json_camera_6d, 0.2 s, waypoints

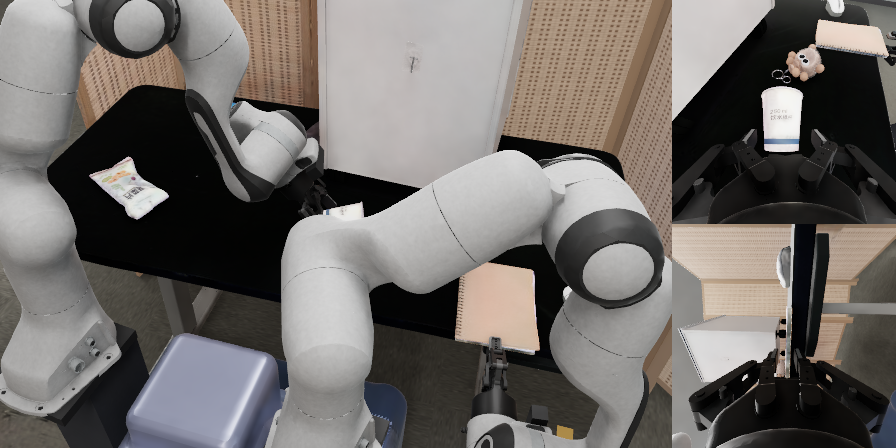R 289 234 1139, 18 -66 73, 2 74 67, 26. L -10 -11 1371, 59 61 52, -1 65 -76, 85. Camera 936, 0 -75 -66
{"right": {"position": [0.289, 0.234, 1.139], "rotation": [0.984, 0.107, -0.145, 0.018, 0.744, 0.668], "gripper": 0.026}, "left": {"position": [-0.010, -0.011, 1.371], "rotation": [0.804, -0.449, -0.389, -0.006, 0.648, -0.761], "gripper": 0.085}}

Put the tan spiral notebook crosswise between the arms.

{"right": {"position": [0.292, 0.225, 1.150], "rotation": [0.983, 0.118, -0.138, 0.005, 0.743, 0.669], "gripper": 0.026}, "left": {"position": [0.000, -0.005, 1.380], "rotation": [0.814, -0.426, -0.394, -0.015, 0.663, -0.749], "gripper": 0.085}}
